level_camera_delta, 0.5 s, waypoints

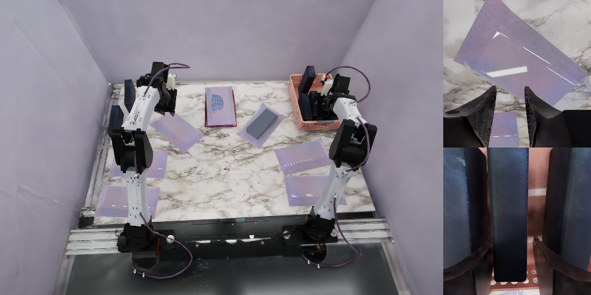R 461 902 696, 0 80 60, 100 0 1, 46. L -219 842 648, 5 91 42, 100 -1 -10, 33. Camera 959, 1 87 49, 100 -1 0

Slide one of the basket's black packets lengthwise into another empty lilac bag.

R499501505502502500499 L500500500499500500499
